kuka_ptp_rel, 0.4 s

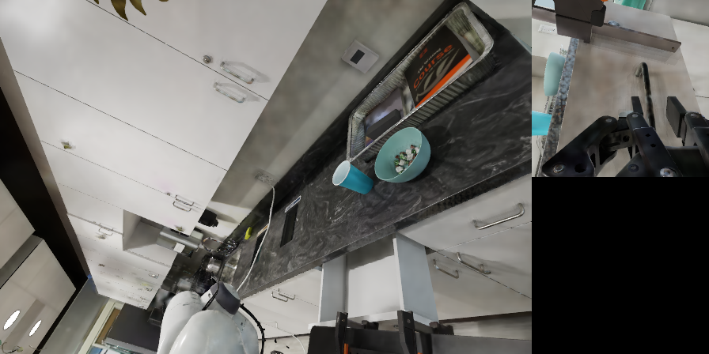R joints 62 85 21 -96 -64 80 87, 183 218 -128, 60 -79 -14, -23 -1 -97, 30. Camera 70 -543 529, 57 80 -20, 25 -40 -88

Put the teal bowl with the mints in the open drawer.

PTP_REL {A1 -0.20, A2 -0.01, A3 0.16, A4 -0.11, A5 -0.16, A6 -0.15, A7 0.07}
